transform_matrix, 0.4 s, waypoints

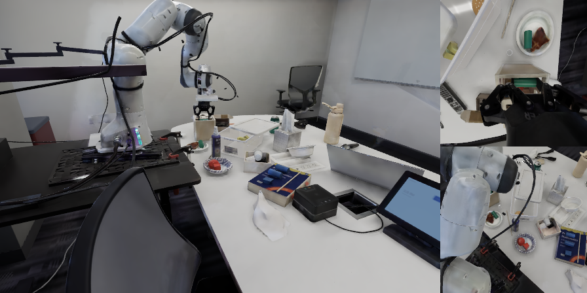R 457 395 140, -3 -1 -100, -96 26 3, 60. Camera -42 -1002 580, 37 84 -39, 92 -40 0
matrix: -0.261 -0.965 -0.034 0.457 -0.965 0.261 -0.006 0.395 0.015 0.031 -0.999 0.140; gripper: 0.060

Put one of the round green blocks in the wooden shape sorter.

matrix: -0.251 -0.968 0.000 0.464 -0.968 0.251 -0.002 0.402 0.002 -0.001 -1.000 0.118; gripper: 0.020
